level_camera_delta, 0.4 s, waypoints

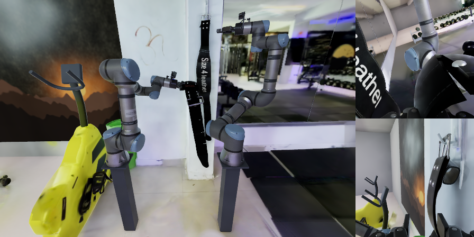R 307 -204 1252, -94 0 33, 33 1 94, 39. L 98 193 1219, 97 22 -7, -14 31 -94, 13. Camera 1275, -1 35 94, 100 4 0

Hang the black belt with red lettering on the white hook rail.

R499500500500500500500 L503491499499499500488
